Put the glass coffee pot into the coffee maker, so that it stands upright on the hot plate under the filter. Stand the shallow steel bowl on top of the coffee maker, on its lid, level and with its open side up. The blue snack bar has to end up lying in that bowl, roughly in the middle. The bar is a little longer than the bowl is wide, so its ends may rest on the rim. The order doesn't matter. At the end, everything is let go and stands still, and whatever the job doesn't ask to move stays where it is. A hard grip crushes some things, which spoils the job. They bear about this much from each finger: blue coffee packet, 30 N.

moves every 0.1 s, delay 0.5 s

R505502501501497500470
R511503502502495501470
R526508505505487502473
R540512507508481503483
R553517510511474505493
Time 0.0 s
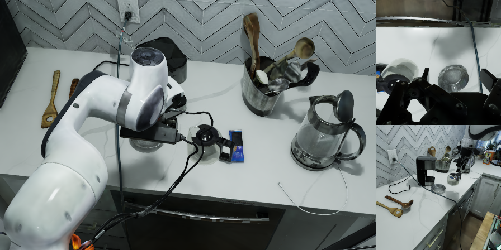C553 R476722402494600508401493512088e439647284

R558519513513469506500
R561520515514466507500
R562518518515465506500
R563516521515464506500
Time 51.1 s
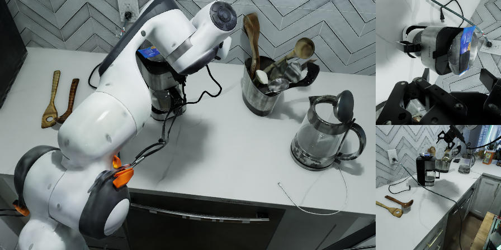C553 R494690460469578554460437567088e451649323

done
